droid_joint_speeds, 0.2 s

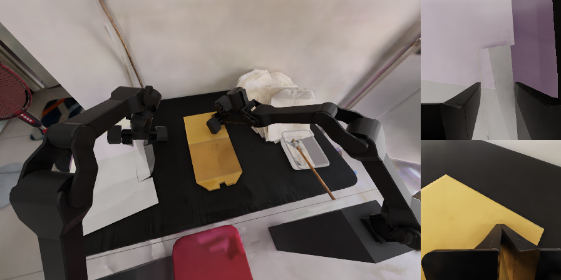R joints 34 147 108 3 -2 -2, 547 -10 15, 65 49 -57, 60 -80 0, 0. L joints -19 135 112 -69 -25 -23, 448 312 39, 12 40 -91, 8 -91 -39, 35. Camera 84 117 530, 54 -13 -83, -23 -97 1

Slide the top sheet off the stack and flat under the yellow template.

[0.00, 0.00, 0.00, 0.00, 0.00, 0.00, 1.00, 0.09, -0.12, -0.11, 0.04, 0.00, 0.10, 0.60]
